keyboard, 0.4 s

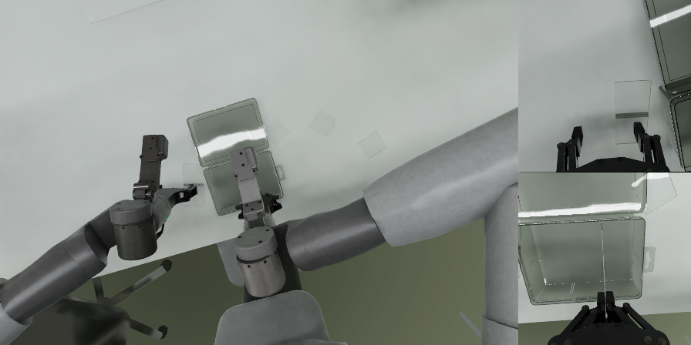R -7 680 -191, -2 100 9, 96 0 28, 1. L -196 722 -185, 0 100 0, 100 0 3, 65. Camera 762, -1 98 -20, 100 1 0

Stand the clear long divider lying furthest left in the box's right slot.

R> f2 w1 q1 x1 L> x1
